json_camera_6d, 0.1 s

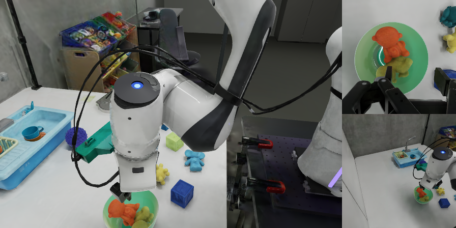R -90 187 599, -12 65 75, 58 -56 59, 63. Camera 646, 0 -84 -54
{"arm": {"position": [-0.090, 0.187, 0.599], "rotation": [-0.805, -0.504, 0.312, 0.581, -0.564, 0.586], "gripper": 0.063}}

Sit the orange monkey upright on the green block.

{"arm": {"position": [-0.115, 0.226, 0.604], "rotation": [-0.934, -0.348, 0.084, 0.319, -0.700, 0.639], "gripper": 0.063}}
